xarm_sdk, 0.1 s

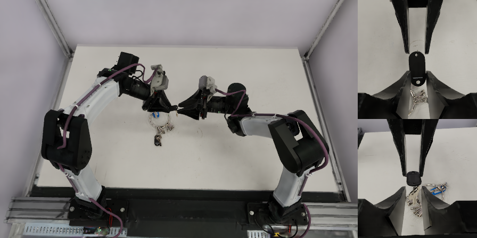R 321 27 180, 8 100 -1, 100 -8 -2, 19. L 325 73 181, -8 -90 -43, -100 8 3, 21. Camera -171 21 956, 50 1 -87, 2 -100 0
right.set_servo_cartesian([321.3, 26.9, 179.7, -126.3, -88.9, 31.7])
right.set_gripper_position(176)
left.set_servo_cartesian([324.5, 73.1, 180.5, 176.5, -64.4, -91.4])
left.set_gripper_position(196)

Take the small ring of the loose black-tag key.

right.set_servo_cartesian([321.5, 26.8, 179.3, -125.7, -88.8, 31.0])
left.set_servo_cartesian([324.5, 73.0, 180.6, 176.4, -64.5, -91.5])
left.set_gripper_position(153)
